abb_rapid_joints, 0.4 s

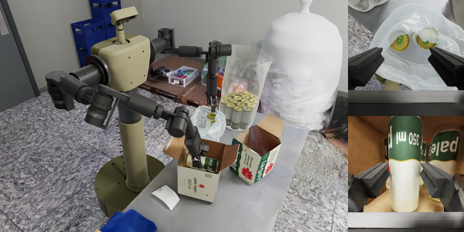R joints -1 82 144 41 -43 52 2, 583 -137 170, 13 35 -93, 30 -91 -30, 53. L joints -4 77 -9 -72 93 -99 79, 443 224 221, 6 0 -100, 68 -73 4, 73. Camera 935 -886 982, -46 68 -56, 83 56 0
T_ROB_R: MoveAbsJ [-0.7,81.8,143.9,41.1,-43.3,51.9,1.6], vmax, fine, tool0;
T_ROB_R: g_MoveTo 52.9;
T_ROB_L: MoveAbsJ [-4.3,76.7,-9.2,-71.9,92.6,-99.2,78.6], vmax, fine, tool0;
T_ROB_L: g_MoveTo 72.7;

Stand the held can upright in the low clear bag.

T_ROB_R: MoveAbsJ [6.4,81.3,145.5,40.9,-42.2,58.9,3.3], vmax, fine, tool0;
T_ROB_R: g_MoveTo 41.0;
T_ROB_L: MoveAbsJ [-10.8,81.2,-11.6,-79.2,94.0,-99.4,81.8], vmax, fine, tool0;
T_ROB_L: g_MoveTo 77.3;
